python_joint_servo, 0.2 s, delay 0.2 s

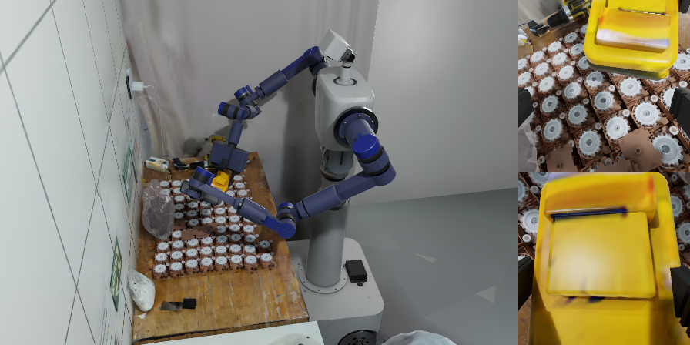R joints -31 98 34 -80 37 94 6, 493 68 196, 31 28 -91, 83 -54 12, 65. L joints 33 94 -79 -61 -64 104 83, 556 149 198, -15 -79 -59, -90 36 -25, 81. Camera 515 1619 1291, -9 -82 -56, -99 11 0
right.servo_j([-0.546, 1.718, 0.594, -1.393, 0.648, 1.640, 0.113])
right.gripper.move(0.065)
left.servo_j([0.570, 1.646, -1.373, -1.066, -1.119, 1.811, 1.453])
left.gripper.move(0.081)

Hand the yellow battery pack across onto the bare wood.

right.gripper.move(0.024)
left.servo_j([0.519, 1.645, -1.319, -1.029, -1.187, 1.883, 1.522])
left.gripper.move(0.082)
